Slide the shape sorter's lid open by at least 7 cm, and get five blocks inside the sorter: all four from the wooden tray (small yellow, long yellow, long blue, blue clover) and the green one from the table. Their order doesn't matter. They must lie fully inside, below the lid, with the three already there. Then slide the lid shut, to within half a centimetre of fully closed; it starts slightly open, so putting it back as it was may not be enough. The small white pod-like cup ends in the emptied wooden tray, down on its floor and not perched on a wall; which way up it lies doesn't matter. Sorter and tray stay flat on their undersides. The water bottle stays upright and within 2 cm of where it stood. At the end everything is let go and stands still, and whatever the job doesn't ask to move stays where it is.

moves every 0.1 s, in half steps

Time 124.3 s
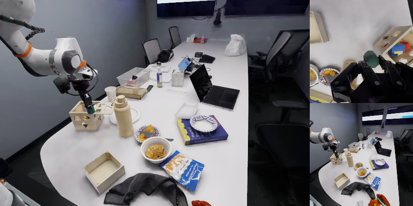C532 R405608419498600503437496577037e407469326

R462492556492494497490
R459492566494494496490
R465492552494496496490
R464492555493496495490
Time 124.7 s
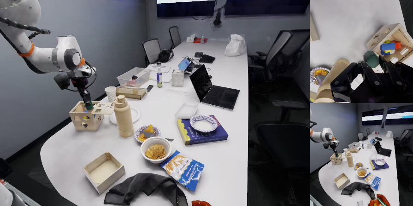C532 R399609430498600503436496577037e406473333

R461492558493496495490
R458488569493494495490
R466488554494496496490
R467490556494496496490
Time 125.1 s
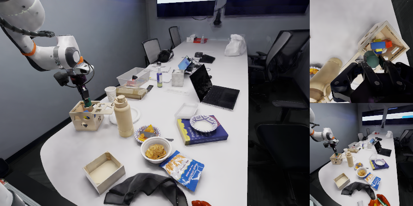C532 R393609440498600502436497577037e405479340

R471494551494496496490
R473492551493496495490
R475492545493496495490
R478490537495496494490
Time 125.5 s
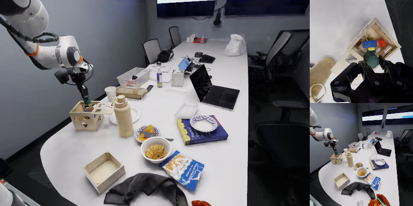C532 R388610448498600502436497577037e404484345

R487488524496496495490
R494492514496496495490
R498494505495496494490
R499494503495496494490
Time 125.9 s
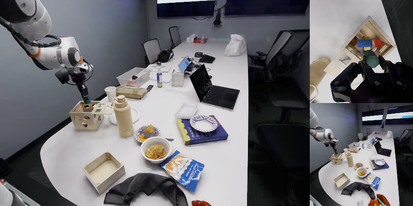C532 R386612452498600502436497577037e403487348

R498494501495496494490
R498494501495496494490
R498494501495496494490
R502492499495496494490
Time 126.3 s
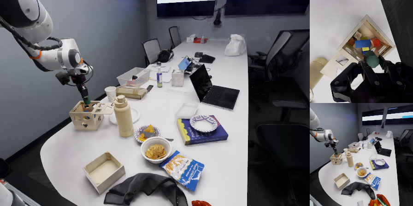C532 R385615454498600502436497577037e403490350

R503486496495496494490
R505482493495496494490
R506478490495496494490
R507476488495496494490
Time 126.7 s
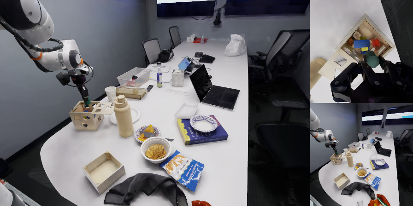C532 R385616455498600502436497576037e402491351

R507476488495496494490
R506478488496498495490
R504482489
R502486490
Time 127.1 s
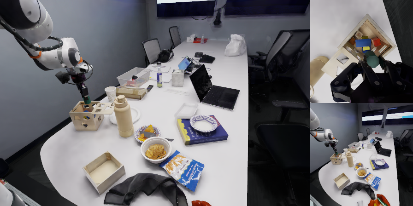C532 R385614454500600500435500576037e402491351

R501490493
R501496493
R499502494
R499504494
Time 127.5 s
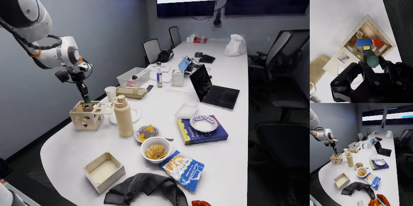C532 R386612454500600499435501576037e402490350

R499504494
hold
hold
hold
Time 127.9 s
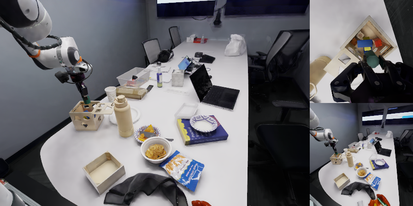C532 R386613453501600499435501576037e402490350

hold
R500500504
R500502504
R500502504
R500502504
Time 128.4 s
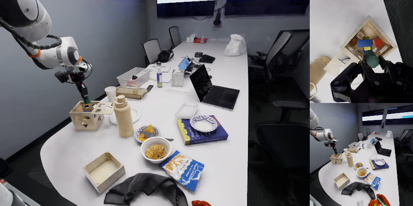C532 R385613453500600499435501576037e402489350

hold
hold
hold
R495504503501510502490
R488506503504520503490
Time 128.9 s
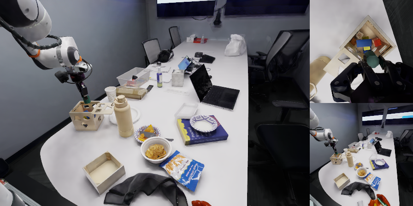C532 R385613453500600500436500577037e402489350

R482508504504534505490
R474510506504544505490
R469510506504552505490
R465508506506554504490
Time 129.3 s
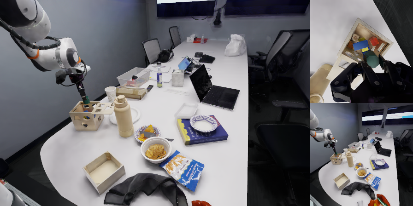C532 R383614454499600503454497589037e401489350

R463510507506556504490
R463510507507556505490
R466512508507556505490
R468514507506556504490
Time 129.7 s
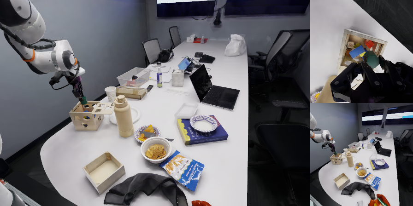C532 R378615455500600507480493598037e397490350

R470524508506552504490
R470532508504544503490
R475536508504536503490
R480536510501524502490
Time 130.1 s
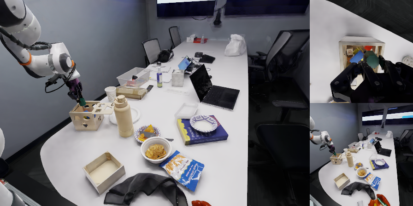C532 R375618456501599510501490599037e393490350

R486534509501514502490
R489530510501508502490
R490528511
R490528511
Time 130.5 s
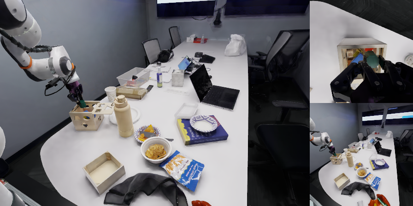C532 R375621456502599511505489599037e392492351

R489528510
R490522511
R490516511
R490512511
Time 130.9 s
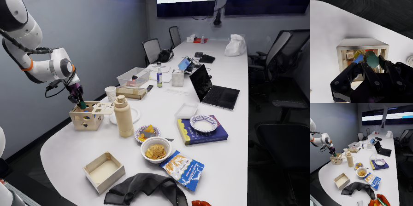C532 R375624455502599511505489599037e392493352

R488508512
R488508512
R490508511
R492508511
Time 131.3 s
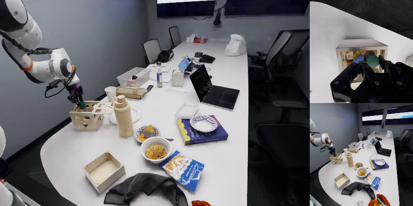C532 R374624456501599511506489599037e391494352

R495508509
R498506505
hold
hold
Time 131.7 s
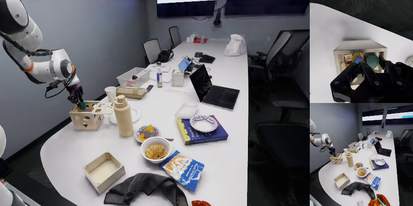C532 R373625457501599511507489599037e390495353

hold
R501496497
R500496496
R500498496
R500498496
R500498496
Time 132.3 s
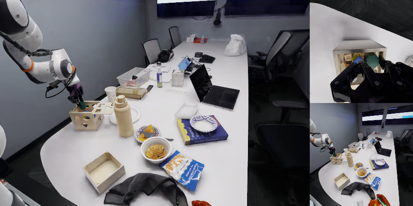C532 R373625457501599511507489599037e390495353

R500498496
R500498496
R501496497
R501496497
R501496497
R499506498
R499514498
R497522499
R497530499
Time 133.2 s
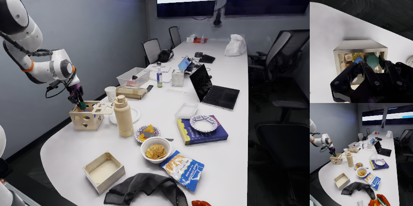C532 R373626457501599510506490599037e390495353

R497530499
R496530502
R495530504
R495526507
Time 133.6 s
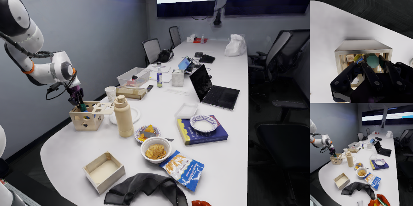C532 R373628455501600509506491599037e390497354

R495526507
R494528510
R494526512
R494522512
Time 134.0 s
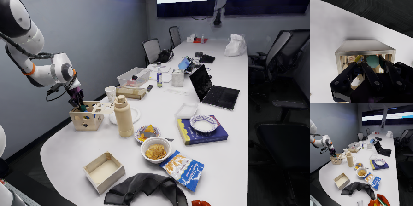C532 R373630455501600508506492600037e390497355

R494518514
R494514514
R494512514
R494512514
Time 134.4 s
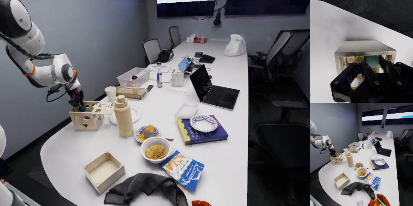C532 R373631455501600509506491599037e390498355

R496512511
R497510508
R500504504
R500500504
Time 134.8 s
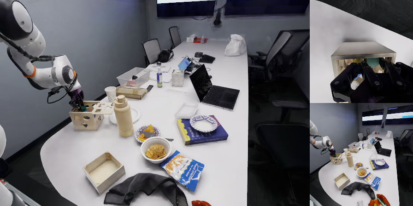C532 R373633456501599510506490599037e390499356

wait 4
R503500496
R501500497
R500500496
R500500496
R500500496
R500500496
